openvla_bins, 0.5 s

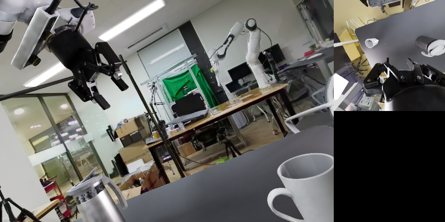R -116 -31 445, 66 75 2, -67 58 46, 67. Camera 307, -44 -90 0

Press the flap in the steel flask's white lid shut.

95 165 154 127 129 145 0
